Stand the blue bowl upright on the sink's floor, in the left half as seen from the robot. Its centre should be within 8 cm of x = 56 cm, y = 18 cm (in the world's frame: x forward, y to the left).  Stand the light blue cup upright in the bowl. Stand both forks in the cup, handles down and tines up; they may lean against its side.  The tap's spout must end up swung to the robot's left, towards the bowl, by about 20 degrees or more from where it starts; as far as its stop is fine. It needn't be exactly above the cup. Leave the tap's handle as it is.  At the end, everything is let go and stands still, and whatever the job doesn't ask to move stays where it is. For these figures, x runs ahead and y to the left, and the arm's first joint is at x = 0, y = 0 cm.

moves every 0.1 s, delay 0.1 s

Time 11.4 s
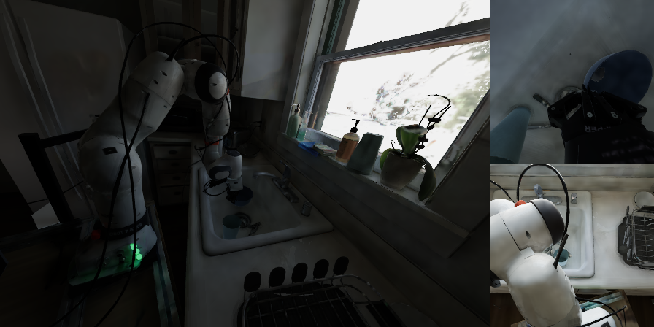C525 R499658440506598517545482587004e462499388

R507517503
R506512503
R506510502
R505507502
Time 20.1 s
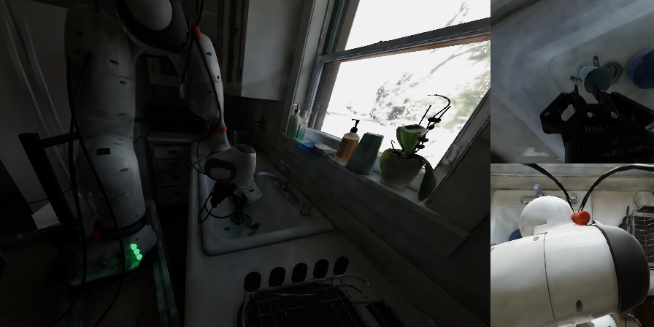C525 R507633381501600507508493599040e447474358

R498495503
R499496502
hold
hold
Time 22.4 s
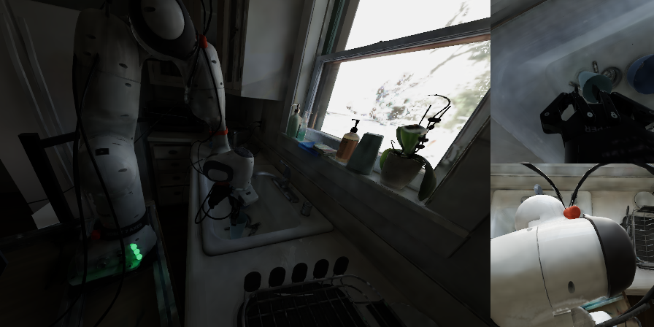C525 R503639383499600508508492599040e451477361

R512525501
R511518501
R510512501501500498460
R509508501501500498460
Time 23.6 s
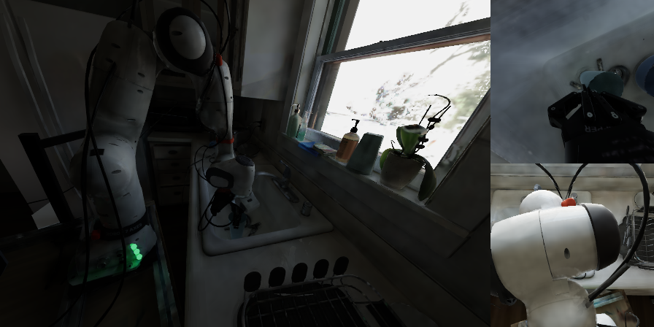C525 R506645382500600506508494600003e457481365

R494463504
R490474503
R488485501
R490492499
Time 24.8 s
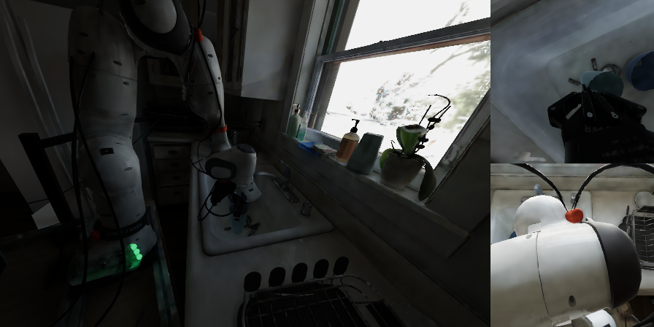C525 R506634383500600507508493599003e447475360

hold
R501502500
R501502500
R501502500
R501501500
R501501500
R501501500
R501501500
R501501500
R501501500
R501501500
R501501500
R501501500
R497494516501503502497
R493486533501506504497
R491480553502507503497
R490474566504507500497
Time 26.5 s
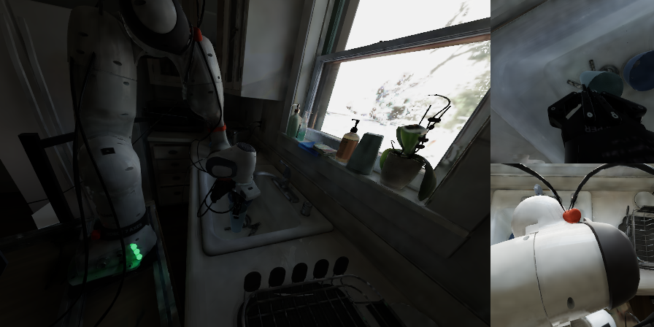C525 R504633387498600507511493599003e446475360

R491473572504507498497
R491474574505506498497
R494478574504506498497
R497482574504506498497
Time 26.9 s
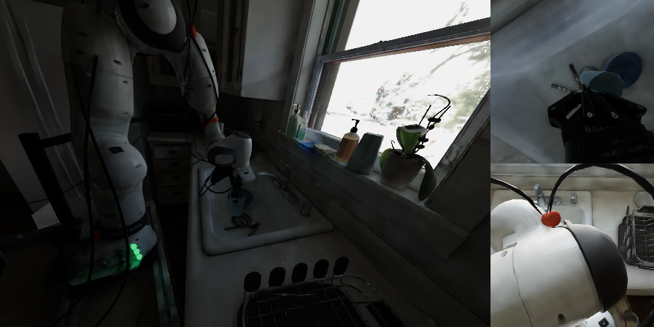C525 R502627409501599511517489598003e442474363

R503490574504506498497
R507498574503506499497
R513514571502507500497
R518527568501507501497
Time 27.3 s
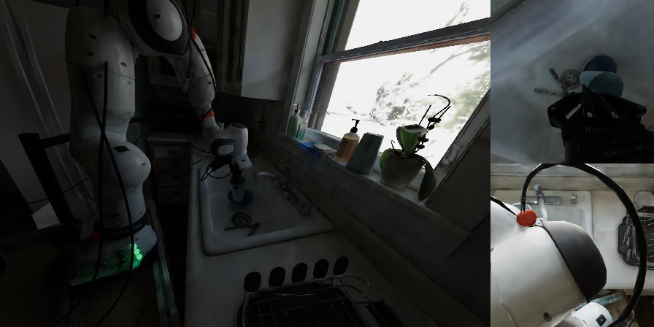C525 R501622430504599516522484596003e440475368

R518541553500507502497
R517550541500507503497
R513551526500506503497
R510547517500505502497
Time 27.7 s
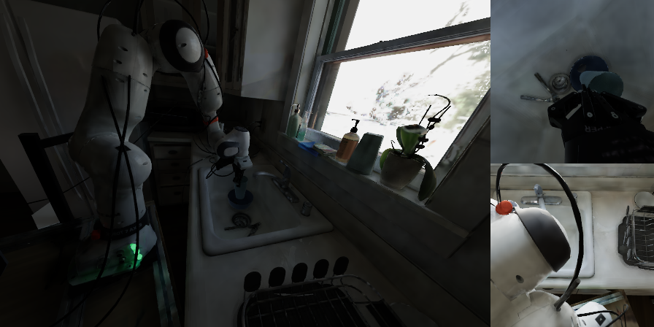C525 R503629444504599515527484595003e445482379

R509537512501504501497
R507528509502503500497
R506520509503503500497
R505515508503502499497
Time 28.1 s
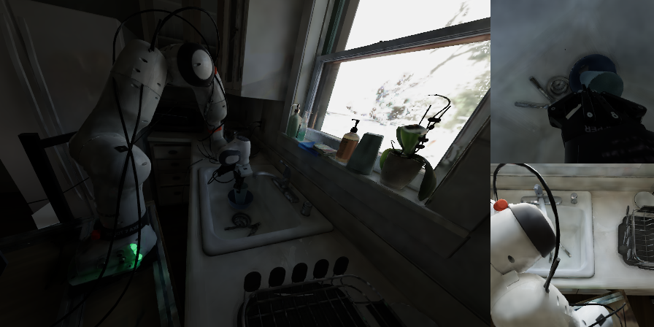C525 R505642446502599512530488595003e451490388

R505511507503501499497
R504509506503501499497
R504507506503501500497
R504504505503501500497
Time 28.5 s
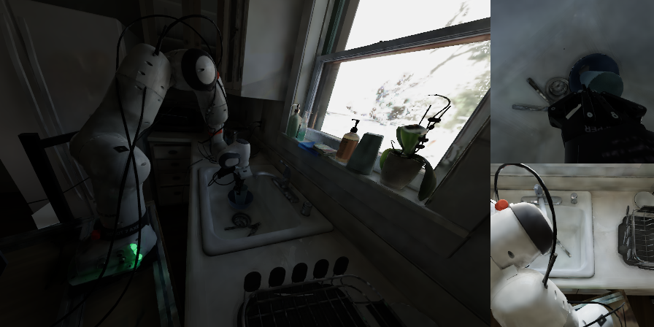C525 R505646447503599513531487594003e452493390

R503504505503501500497
R503504505
R503504504
R503504504
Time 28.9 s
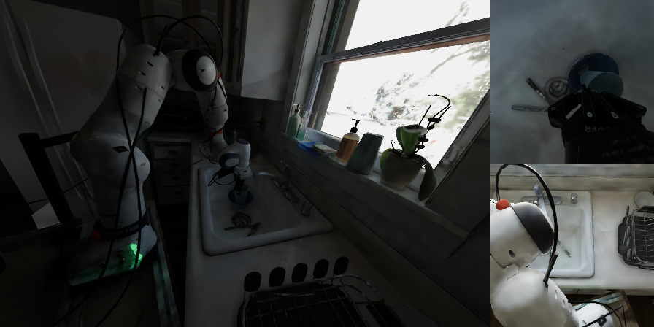C525 R505646447502599513532487594003e453493389

R502504503
R502503502
R501503501
R500503501
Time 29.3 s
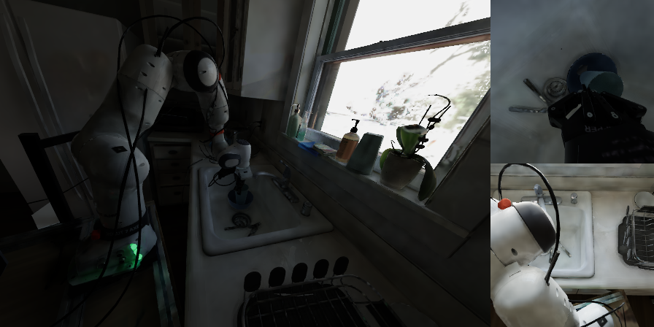C525 R506646448503599515532485593003e454493389

R500503500
R500503500
R500503500
R500503500
R499502499500500500525
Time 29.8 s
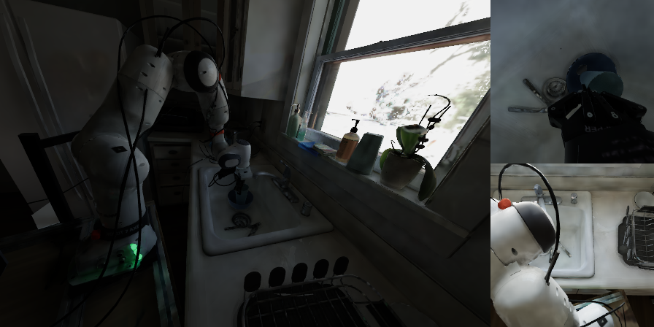C525 R506646448503599515532484593003e454494389

R499502499500500500525
R499501499500500500523
R500497500500500500514
R501480499500500500506
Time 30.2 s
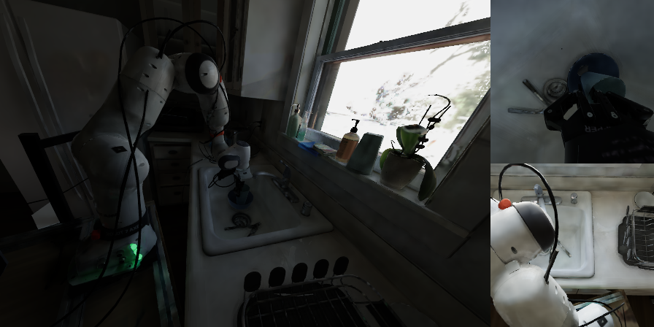C525 R506648448503599515532485594022e455495390

R500465497
R496443488499495500500
R490424479497490502500
R481416462496487504500
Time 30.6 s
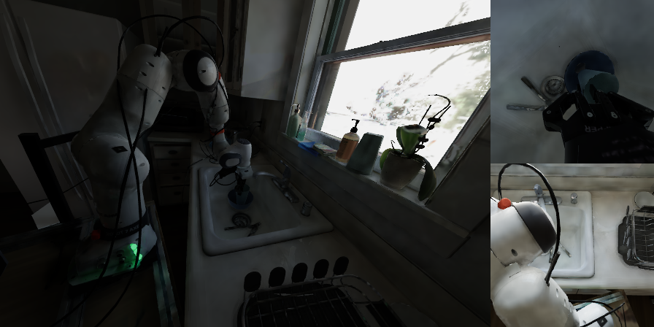C525 R508643448504599516530484594028e453492387

R475414448496486505500
R473420434496486505500
R472427425495486505500
R476435420496487506500
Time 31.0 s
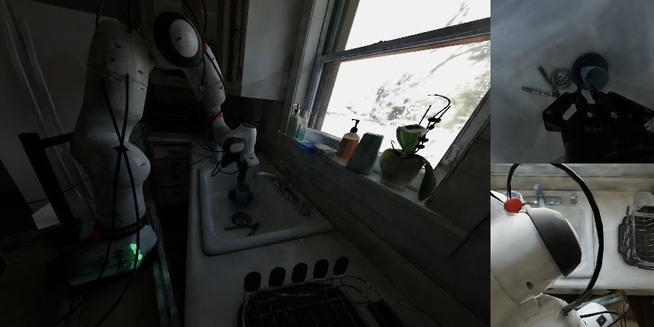C525 R507622439500599513518487598028e444479373

R480440418496487506500
R489445417496488506500
R495448418496488505500
R505454424496487505500
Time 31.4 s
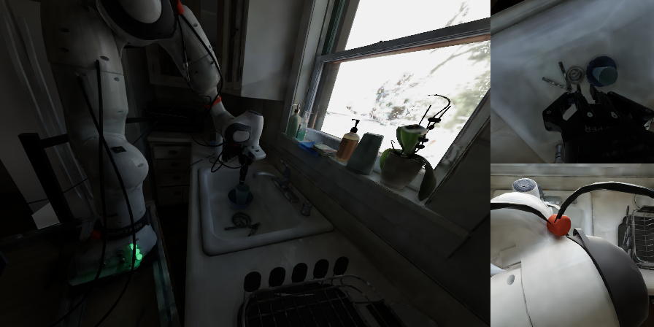C525 R508606418494599509506491599028e437471356

R513459429496487505500
R522468443495488504500
R531475455494489504500
R535483472494490503500
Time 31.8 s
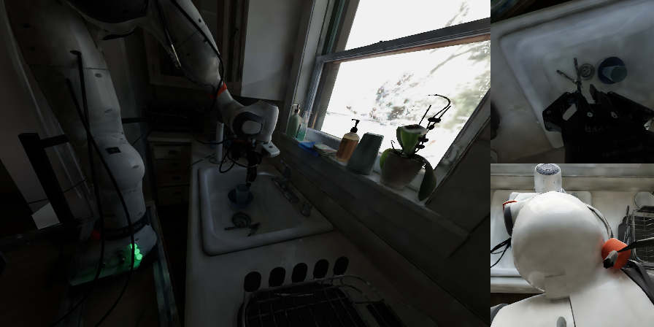C525 R515596400490599506494493600028e433469346

R537491483493491503500
R536499493492492503500
R535503500492493504500
R518503507493495504500
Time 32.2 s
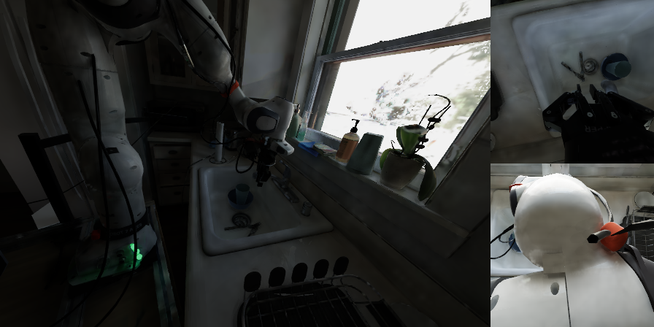C525 R527593397490599503485496599028e438470350

R502500513495497503500
R486497518496499503500
R476493522498500503500
R471491525498501503500
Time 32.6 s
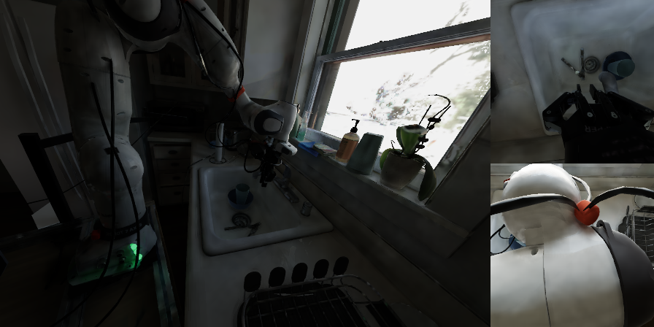C525 R530596402489599499480499598028e443473356

R468490527498502502500
R466490530498503502500
R466490532498504502500
R469490531499504502500
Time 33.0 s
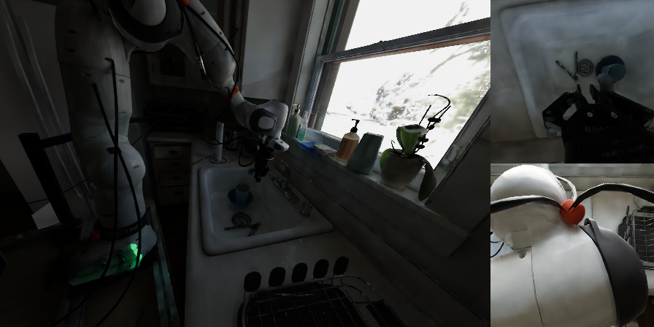C525 R524596412489599498479500598028e442473358

R472490529499504502500
R478490524499503502500
R482490521498503502500
R487491512498503502500
